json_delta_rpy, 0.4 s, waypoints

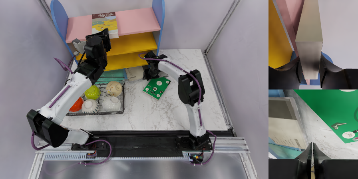R 433 -37 63, 21 13 -97, -96 -17 -23, 3. L 448 167 433, 98 19 -5, 5 -3 100, 29. Camera -109 14 859, 50 3 -87, 0 -100 -3

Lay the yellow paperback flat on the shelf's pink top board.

{"right": {"position": {"x": 0.0, "y": -1.0, "z": -2.1}, "rotation": {"roll": -0.2, "pitch": 0.4, "yaw": 0.0}, "grip": 0.02}, "left": {"position": {"x": 1.9, "y": -5.3, "z": -4.9}, "rotation": {"roll": -1.3, "pitch": -1.4, "yaw": -2.0}, "grip": 0.17}}
